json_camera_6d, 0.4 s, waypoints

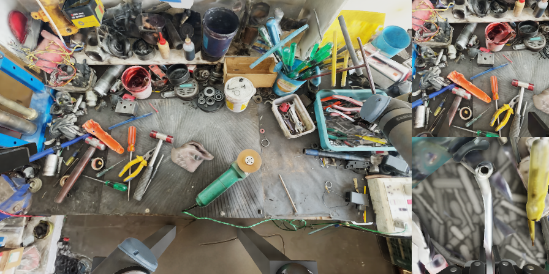R 614 -62 809, -13 20 97, -49 84 -23, 10. L -368 19 380, 3 -22 97, 100 1 -3, 88. Camera 795, -1 -28 -96
{"right": {"position": [0.614, -0.062, 0.809], "rotation": [0.861, 0.509, 0.010, -0.493, 0.838, -0.234], "gripper": 0.010}, "left": {"position": [-0.368, 0.019, 0.380], "rotation": [0.006, -0.975, -0.223, 1.000, 0.012, -0.027], "gripper": 0.088}}

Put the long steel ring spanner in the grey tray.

{"right": {"position": [0.591, -0.030, 0.731], "rotation": [0.855, 0.511, 0.091, -0.508, 0.859, -0.061], "gripper": 0.000}, "left": {"position": [-0.368, 0.019, 0.380], "rotation": [0.006, -0.975, -0.223, 1.000, 0.012, -0.027], "gripper": 0.088}}
